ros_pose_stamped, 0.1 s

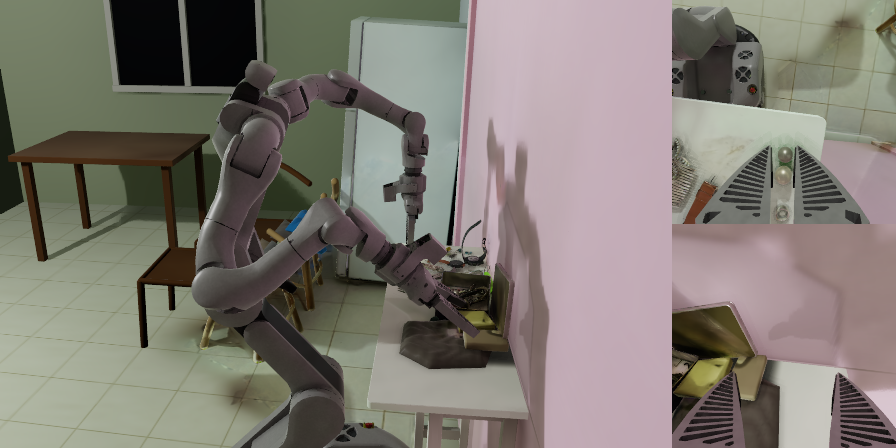R 324 -314 142, 77 3 -63, 3 -100 -2, 119. L 285 424 26, 0 0 -100, 3 100 0, 29. Base. Camera 27 -1571 821, 0 94 -34, 100 0 0
right_pose: {position: {x: 0.3236, y: -0.3138, z: 0.1420}, orientation: {x: -0.904, y: -0.008, z: -0.428, w: 0.015}}
right_gripper: {position: 0.1189}
left_pose: {position: {x: 0.2847, y: 0.4241, z: 0.0259}, orientation: {x: -0.013, y: -1.000, z: -0.002, w: 0.001}}
left_gripper: {position: 0.0288}
base: {forward: 0.0000, left: 0.0000, turn_left: 0.000}

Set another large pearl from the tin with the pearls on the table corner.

right_pose: {position: {x: 0.3237, y: -0.3138, z: 0.1419}, orientation: {x: -0.904, y: -0.009, z: -0.428, w: 0.015}}
left_pose: {position: {x: 0.2862, y: 0.4233, z: 0.0411}, orientation: {x: -0.012, y: -1.000, z: -0.002, w: -0.001}}
left_gripper: {position: 0.0298}
base: {forward: 0.0000, left: 0.0001, turn_left: 0.000}
